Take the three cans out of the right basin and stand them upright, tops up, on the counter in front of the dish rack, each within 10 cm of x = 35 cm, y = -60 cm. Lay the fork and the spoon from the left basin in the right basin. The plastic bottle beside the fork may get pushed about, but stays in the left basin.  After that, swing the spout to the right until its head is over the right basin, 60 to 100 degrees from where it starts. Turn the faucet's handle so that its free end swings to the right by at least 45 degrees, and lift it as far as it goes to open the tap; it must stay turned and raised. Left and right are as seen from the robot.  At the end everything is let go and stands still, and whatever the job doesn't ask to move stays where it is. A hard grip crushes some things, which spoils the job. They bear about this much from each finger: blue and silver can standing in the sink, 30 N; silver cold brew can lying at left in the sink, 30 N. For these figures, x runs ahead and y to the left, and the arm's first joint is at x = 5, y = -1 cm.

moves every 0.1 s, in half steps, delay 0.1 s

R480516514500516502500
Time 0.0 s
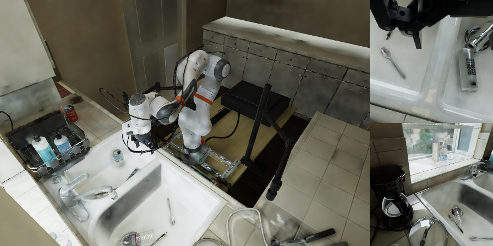C541 R446717445497600505589505455088e535631522

R460532527500530504500
R443548541499544506500
R432560550499550508500
R429566554499554510500
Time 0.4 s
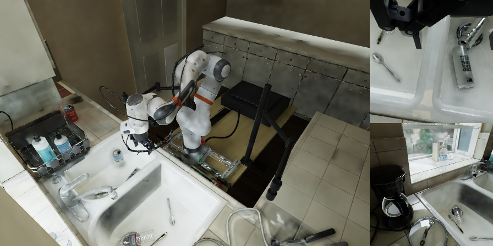C541 R443719447497600505584506446088e535630520

R429566552499554510500
R431566552499554510500
R431564552501554510500
R431564552501554510500
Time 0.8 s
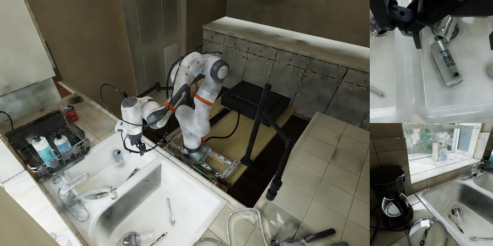C541 R432728455495600505564507423088e532627512

R431564552501554510500
R433564552501554508500
R433564552501554508500
R433562552501554508500
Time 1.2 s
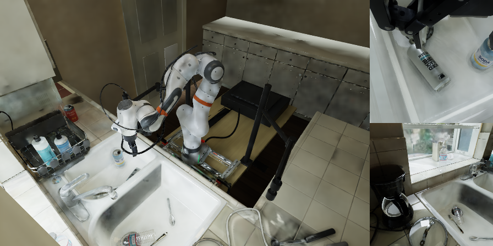C541 R422736462492600506541509409088e526624505

R431560552501554508500
R429558552501554508500
R425558552501554508500
R425558552501554508500
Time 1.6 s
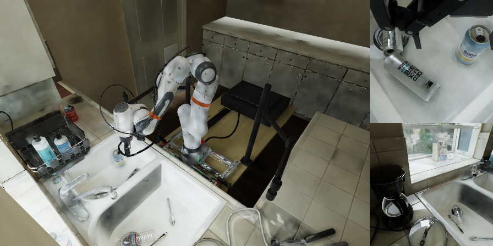C541 R415744468491599507518509402088e519622499

R423558551501554508500
R423560551501554508500
R423560551501554508500
R428558550501550508500
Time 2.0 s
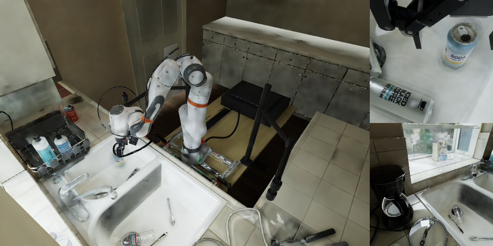C541 R406752475490599509490508401088e507621494

R436552545501544506500
R445544538501538506500
R460530527502526504500
R467524522503520504500
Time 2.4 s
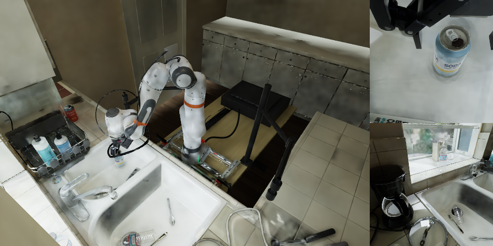C541 R397760481489599511466506406088e494623490

R471520521503518504500
R473518521502516504500
R475516521502516504500
R478516519502514502500
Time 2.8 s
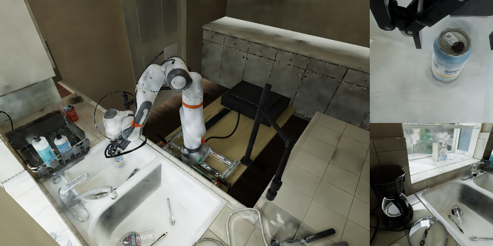C541 R393762483489599512457506410088e489624489

R480516518502514502500
R482516516502512502500
R482516516502512504500
R486512514502508502500
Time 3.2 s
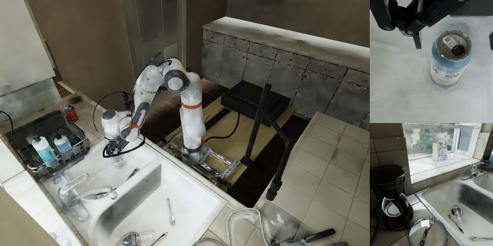C541 R391764484489599513452506413088e486625489

R490508513502506502500
R493504511
R495502509
R497502508
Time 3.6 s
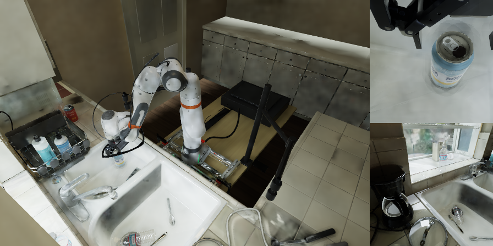C541 R390765485489599513449506414088e484625488

R497502508
R499502508
R499502506
hold
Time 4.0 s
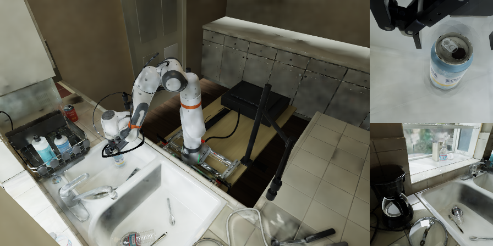C541 R389765486489598514449506414088e484625488

hold
hold
hold
R502522498499498506500
R502546498501498510500
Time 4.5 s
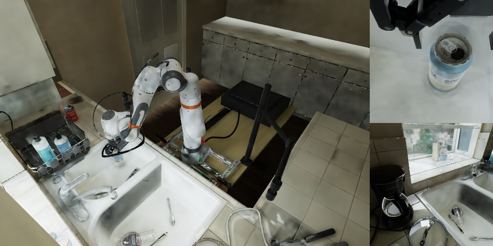C541 R389765486488598514449506414088e483626488

R502566500499500508500
R503578504
R501564506
R497548506
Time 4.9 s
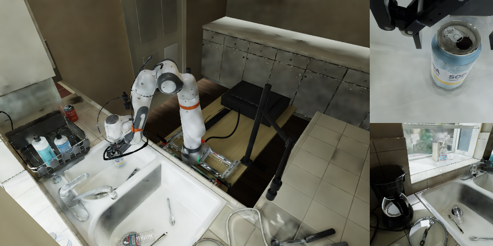C541 R389772486484598514449504414088e479627487

R495528505
R494512503
R492502503
R492498503
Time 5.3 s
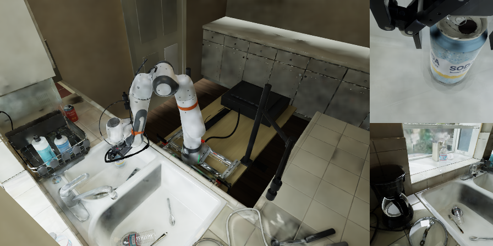C541 R389779487485598513449503414088e474630486

R494498503
R496500503
R496500502502500500474
R496500502502500500474
R498500502502500500476
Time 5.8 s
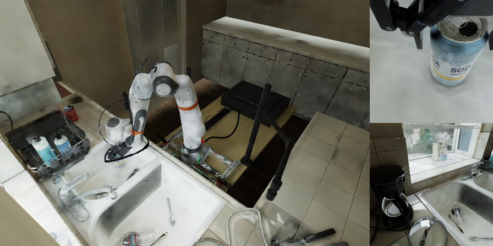C541 R388778487484598513449504414081e473630486

R500502500500500500487
hold
hold
hold
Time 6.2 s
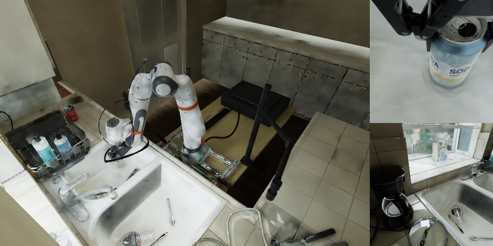C541 R388778487484598514449504414062e474630486

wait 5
R502484496
R505468495
R511428489
R520390484
R530356481
R541336479
R542372483
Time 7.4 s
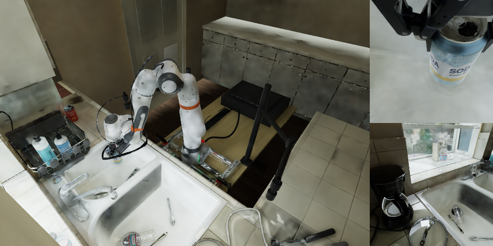C541 R387767485483597515448504414062e481627488

R544416489
R541460495499498494500
R534488498499498494500
R529496497499498494500
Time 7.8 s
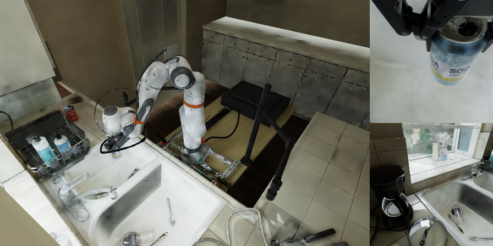C541 R389755484482597515448503415062e493623491

R523496497499498494500
R518492498
R512490499
R506490503
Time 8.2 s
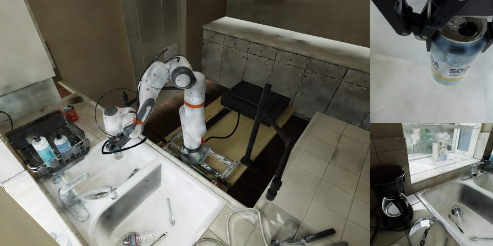C541 R391755483484598514449504414062e494623491

R503492504
R502498504
R500500504
R498504502
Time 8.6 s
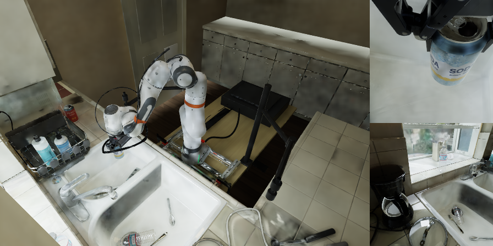C541 R392754483484598514449504414062e496622492

R496504502
R496502500
R496502500
R496502500
R496502500
R496502500
R496502500
R496502500
R496502500
R496502500
R496502500
R496502500
R496502500
R496500500
R494500499
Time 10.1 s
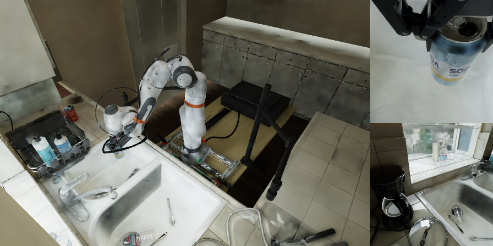C541 R393754484485598514449504414062e496622491

R494498499
R496500500
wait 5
R495452493500498500500
R491402489500496498500
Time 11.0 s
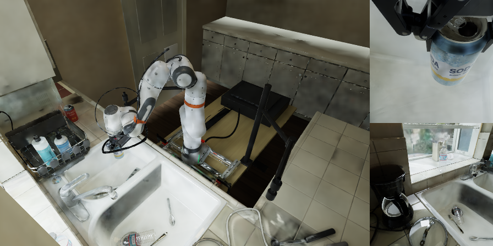C541 R392754484484598514449504414062e496622491

R481360494500494498500
R476332499500492496500
R463336520498490496500
R451350538499490494500
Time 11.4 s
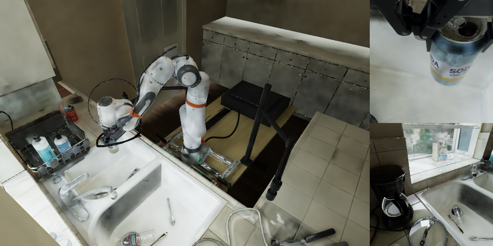C541 R386737484483597514451504413062e501622493

R443394554499492494500
R440430561499492492500
R440458563499492492500
R452480549499494490500
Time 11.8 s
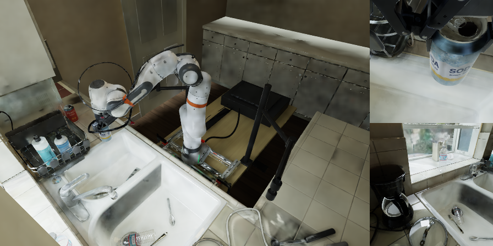C541 R377719491481597512455502411062e503621494

R449492552499496492500
R445496556499496492500
R440496565499496492500
R449498554499496492500
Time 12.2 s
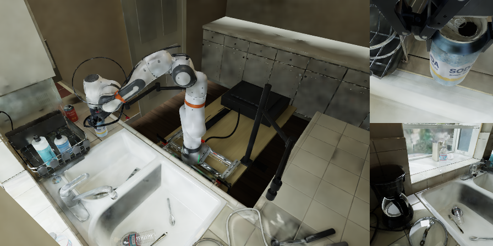C541 R368717499481598511457502410062e496622494

R447500556499496492500
R445502558499496494500
R440504565499494494500
R451504557499496494500
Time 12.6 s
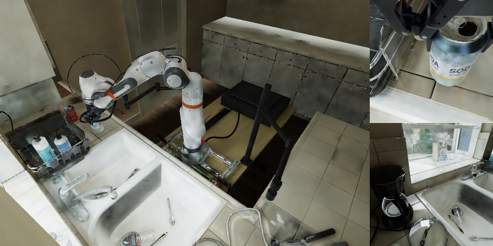C541 R360717507481598510459501409062e488624493

R447504558499496494500
R445504558499496494500
R438504563499494494500
R449504554499496494500
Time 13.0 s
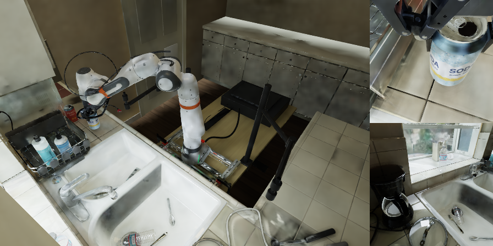C541 R351717516481598509461501408062e479627492

R447510556499496494500
R443516556499496494500
R439518557499494494500
R448516550499494494500
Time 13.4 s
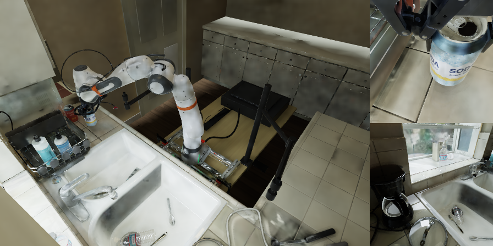C541 R343719525481598508462500407062e470631493

R457528541499496494500
R466532528499496494500
R476536519499498494500
R480532514499498494500
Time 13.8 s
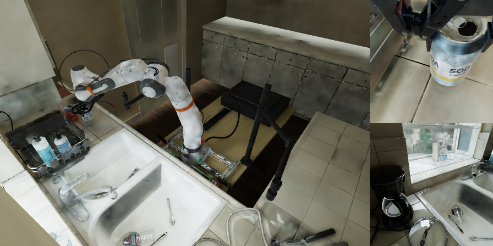C541 R337723532481598508464500407062e462637494

R485526510
R489520509
R491516507
R493514505
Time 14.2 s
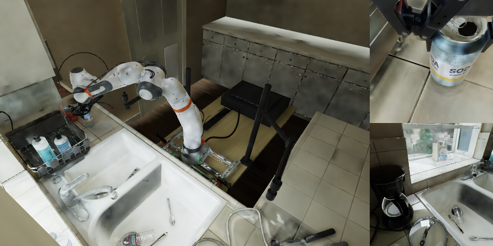C541 R334727534482598508464501407062e458640494

R493512505
R491514505
R494510501
R496508500
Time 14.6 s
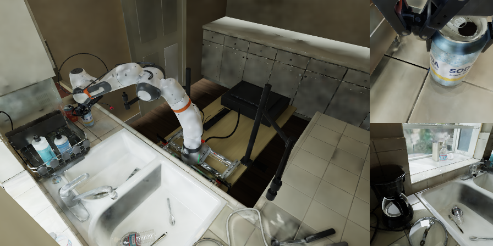C541 R333729536482598508464501407062e456641494

R498504496
R500500496
R503500494
R502500496
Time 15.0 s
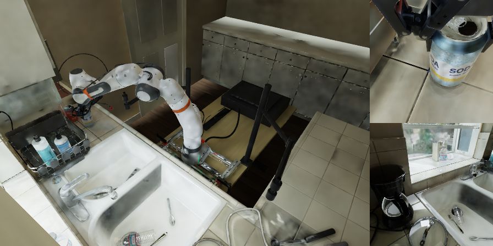C541 R332730536482598508464501407062e455642495

R504500497
R504500498
hold
hold
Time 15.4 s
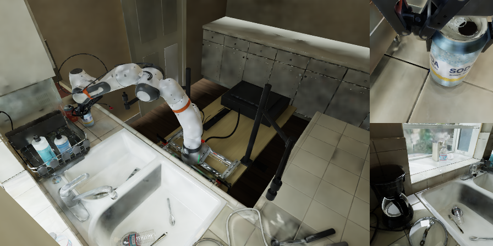C541 R332730536483598507464501407062e455642495

hold
hold
R500500500500500500520
R500500500500500500520
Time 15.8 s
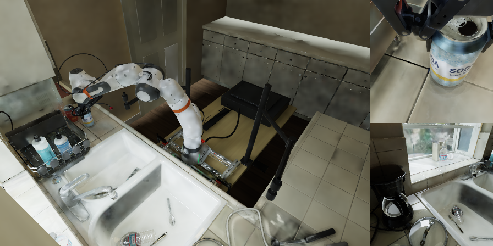C541 R333730536483598507464501407063e455642495

R500500500500500500518
R500500500500500500509
hold
hold
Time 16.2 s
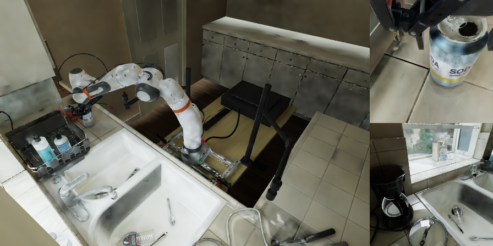C541 R333730536483598507464501407082e455642495

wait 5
R507452495
R513406490500498500500
R536396472502496498500
R559402461504494498500
R578422451508494497500
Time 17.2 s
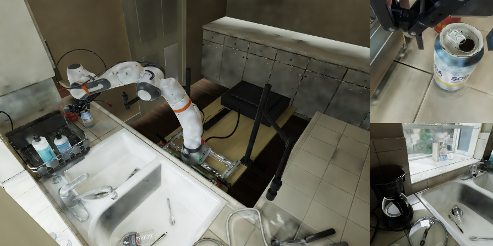C541 R332723534483598506465500406083e457641495

R573454458509496495500
R586474454509496495500
R594486453509496495500
R605490448511496495500
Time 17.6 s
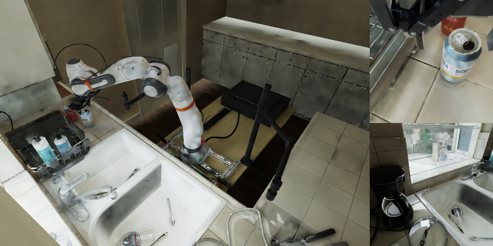C541 R339712527484599507470502405083e466634493

R592490455508498497500
R595488451508498499500
R597486449508496499500
R601486446510496499500
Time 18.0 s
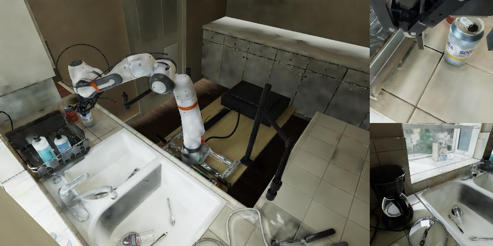C541 R349710520487599509473505404083e475629492

R588488452508496501500
R591490446508496501500
R593492445508496499500
R598494439508494499500
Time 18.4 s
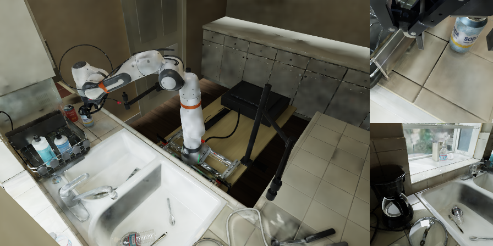C541 R359708512488599511477508403083e484625492

R585496450506496499500
R581506445506494501500
R579514443506492501500
R582522435506492501500
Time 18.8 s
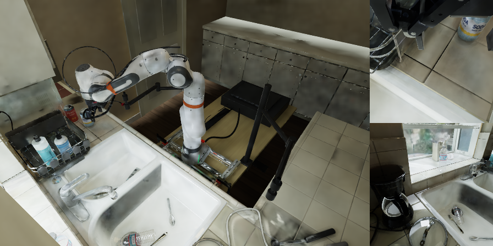C541 R368707503490599512481510402083e493623493

R569520444506494501500
R563528443504492502500
R557536440502490502500
R554544434502490504500
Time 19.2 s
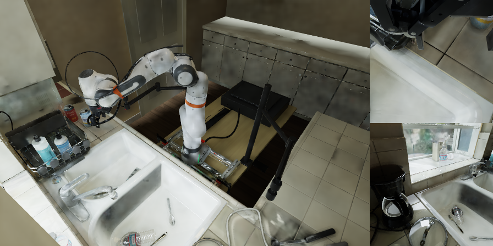C541 R376711494492599512486510402083e499622494

R543538445501492506500
R535544442499492506500
R531550441499490506500
R530558433497488506500
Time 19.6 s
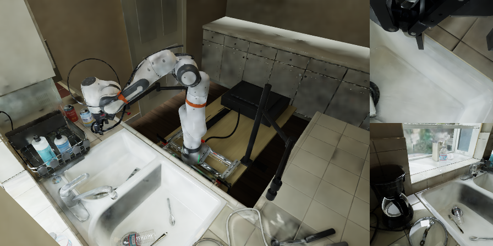C541 R381717485494599511492510401083e501622493

R525550443497492508500
R521554438495492507500
R518560436493492505500
R516568429491490505500
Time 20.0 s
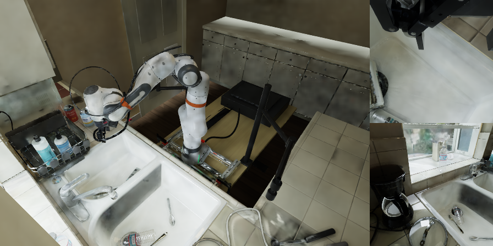C541 R385724476493599510498510400083e500622493

R511560439491492505500
R507566438491492505500
R506568436490490503500
R506576430490488503500
